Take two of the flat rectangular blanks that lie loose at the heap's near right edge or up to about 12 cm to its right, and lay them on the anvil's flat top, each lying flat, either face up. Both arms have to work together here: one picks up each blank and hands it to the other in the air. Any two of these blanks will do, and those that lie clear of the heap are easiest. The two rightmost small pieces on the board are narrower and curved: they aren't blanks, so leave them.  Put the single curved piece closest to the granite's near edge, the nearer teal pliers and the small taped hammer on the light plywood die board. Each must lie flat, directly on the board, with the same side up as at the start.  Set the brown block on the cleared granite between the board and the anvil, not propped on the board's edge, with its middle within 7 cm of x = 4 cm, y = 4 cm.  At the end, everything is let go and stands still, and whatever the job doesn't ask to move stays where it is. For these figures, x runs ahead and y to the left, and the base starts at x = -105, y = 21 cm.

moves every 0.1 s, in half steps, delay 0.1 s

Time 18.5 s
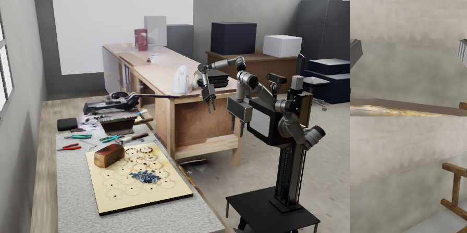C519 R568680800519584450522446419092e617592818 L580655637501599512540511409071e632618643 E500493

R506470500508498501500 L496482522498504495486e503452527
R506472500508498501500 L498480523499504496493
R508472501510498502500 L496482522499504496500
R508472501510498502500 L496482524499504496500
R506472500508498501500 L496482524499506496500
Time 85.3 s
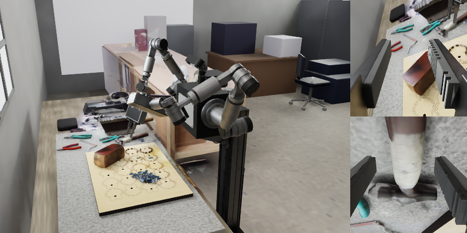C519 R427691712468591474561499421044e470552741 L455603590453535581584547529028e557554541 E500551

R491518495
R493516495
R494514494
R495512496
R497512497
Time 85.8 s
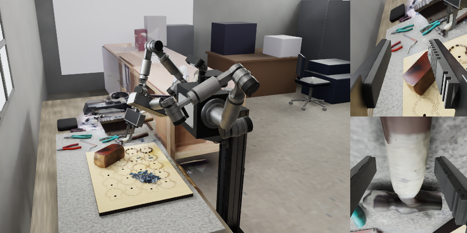C519 R424696710468591474561499421044e463556741 L455603590453535581584547529028e557554541 E500551

R497512497
R497510497
R498506499
hold
hold
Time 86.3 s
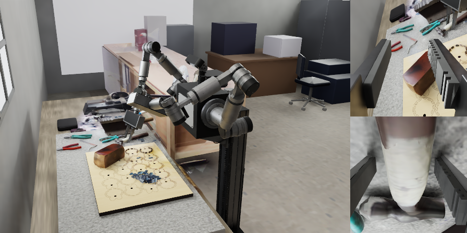C519 R423698710468591474561499421044e460558741 L455603590453535581584547529028e557554541 E500551

R500500500500500500460
R498500499500500500460
R500500500500500500467
R502500501500500500475
R500500500500500500475
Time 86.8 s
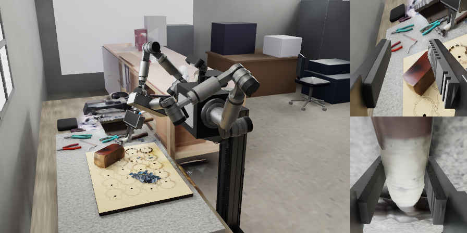C519 R423698710468591474561499421026e460558741 L455603590453535581584547529028e557554541 E500551

R498500499500500500475
R500488500
R500476500
R498470499
R498478499
R500492500
hold
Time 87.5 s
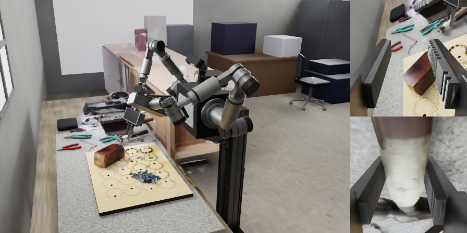C519 R424694709469591474562499422026e467554738 L455603590453535581584547529028e557554541 E500551

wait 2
R506494477496494501490e501498503
R530480424490480498490e517492495
R565462366484462496490e537486486
R601452337483448494490e550484480
R630450341489440494490e560484475
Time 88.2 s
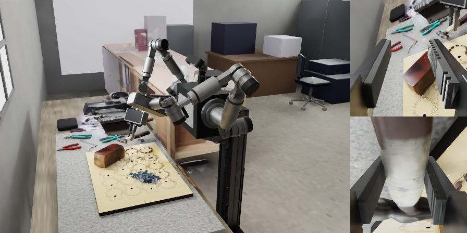C519 R431689694474589463572492431026e470553738 L455603590453535581584547529028e557554541 E500551

R644456367495442496490e565486473
R636466405501448498490e559490479
R609480439504458501490e546494485
R567490469506474502490e527496491
R525496490502490501490e511498498
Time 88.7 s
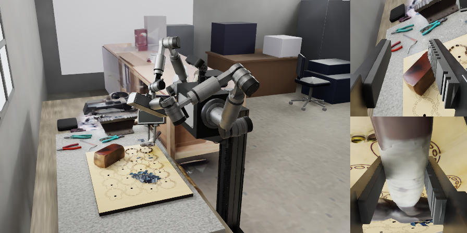C519 R467679662501589454596486476026e485550731 L455603590453535581584547529028e557554541 E500551

hold
hold
hold
hold
hold
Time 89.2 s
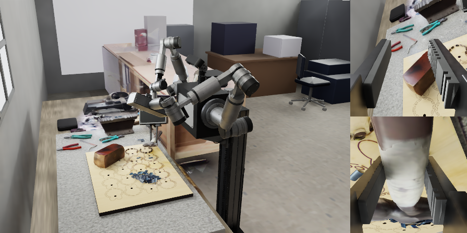C519 R469679661502589454597487479026e487550731 L455603590453535581584547529028e557554541 E500551

hold
R502500494502498501490e502500494
R509504482502492501490e497506486
R519506464502482501490e487512478
R529510449504476501490e480518467
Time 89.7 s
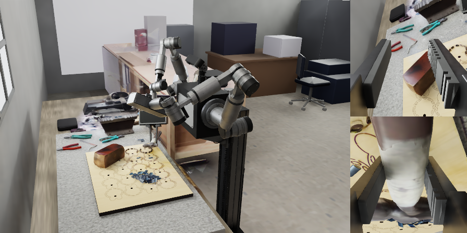C519 R470679658503589454598488483026e486551729 L455603590453535581584547529028e557554541 E500551

R532512439504472501490e476522460
R535514434503468503490e475528457
R534514429504468506490e476532455
R530510428502470507490e478532456
R528508429499474508490e481532459
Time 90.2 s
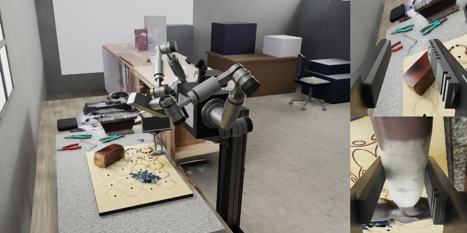C519 R478682640512591460599492510026e480557718 L455603590453535581584547529028e557554541 E500551

R524506434499480508490e484532462
R518504443499484508490e486528467
R513502458498488506490e489522477
R509502476499492504490e494512487
R503502492e498506493
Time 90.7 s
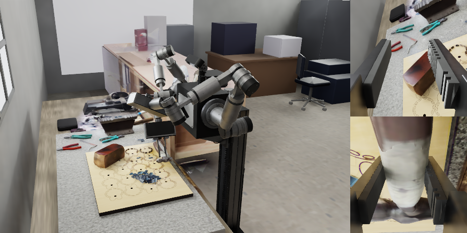C519 R483683626512591460597498525026e476564710 L455603590453535581584547529028e557554541 E500551

hold
hold
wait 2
R500512500
R501524498
R503526499
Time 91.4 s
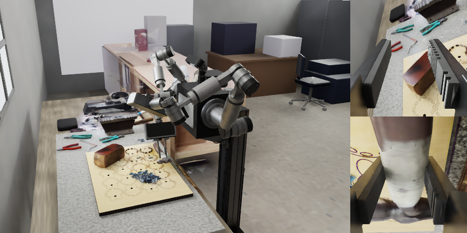C519 R483684624512591460596499526026e476566708 L455603590453535581584547529028e557554541 E500551

R500526500
R500524500
R500520500
R500516500
R500516500
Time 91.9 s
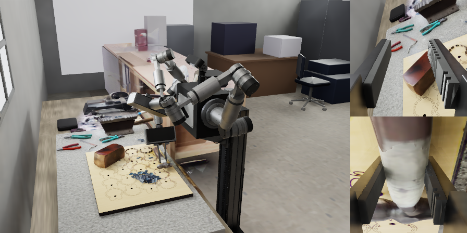C519 R483691624512591460596499526026e476569705 L455603590453535581584547529028e557554541 E500551

R500514500
R500508500
hold
Re490502503
R500500500500500500514e489502502
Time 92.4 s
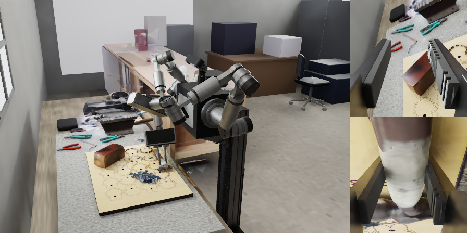C519 R483693624512591460596499526026e476570704 L455603590453535581584547529028e557554541 E500551

R500500500500500500514
R501488504500500500510
R498478510
R496476511
R496474511
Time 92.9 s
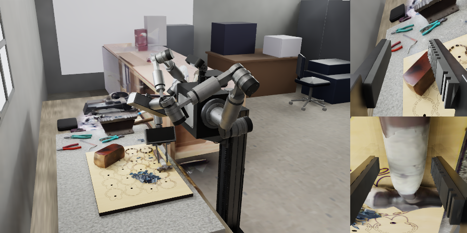C519 R483690624512591459596499526039e475568706 L455603590453535581584547529028e557554541 E500551

R497482508
R497492503
R497494503
R499496502
hold
